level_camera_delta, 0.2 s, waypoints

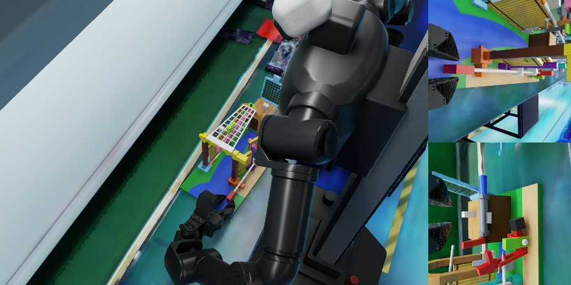R 251 1115 903, -69 56 47, -57 -1 -82, 20. L 44 1217 602, 49 48 73, 83 0 -56, 21. Camera 1265, 0 83 56, 100 0 0

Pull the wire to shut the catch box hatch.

R500500500500500500500 L505504507500500500501
